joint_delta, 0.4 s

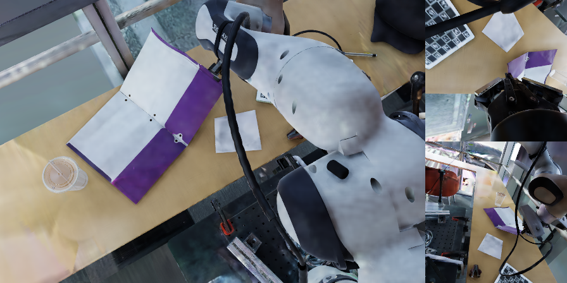R joints 7 34 -18 -99 34 122 -49, 647 -30 142, -2 33 -94, -33 89 32, 2. Camera 298 184 989, 22 -12 -97, -48 -88 0

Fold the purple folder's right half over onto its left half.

R709284433284238656771498
